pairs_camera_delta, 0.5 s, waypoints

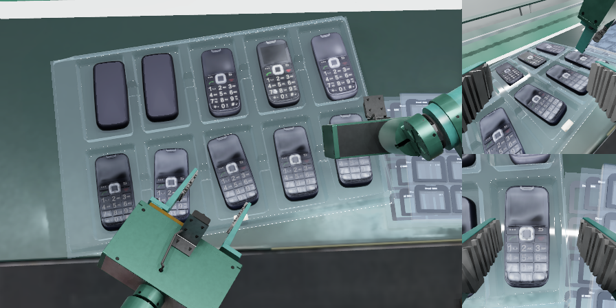R 199 -28 1080, -3 -3 100, 99 -10 2, 61. L -19 56 958, 45 -67 59, 84 54 -4, 74. Camera 1051, 0 -39 -92

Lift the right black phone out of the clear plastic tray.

R: position x=+0 y=+3 z=+1 rotation rx=-0.1 ry=-0.1 rz=+0.1 grip=-1 | L: position x=+73 y=+5 z=+15 rotation rx=+2.0 ry=+1.5 rz=+5.5 grip=-2
